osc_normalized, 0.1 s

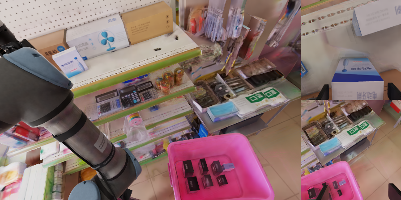R 378 -357 142, 49 -1 -87, 2 -100 2, 88. L 399 780 110, 0 0 -100, -35 94 0, 87. Camera 71 3 468, 53 31 -79, 31 -94 -16

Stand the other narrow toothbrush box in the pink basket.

[0.000, 0.000, 0.000, 0.000, 0.000, 0.000, -1.00, 0.002, 0.001, 0.002, 0.000, 0.000, 0.000, -0.99]
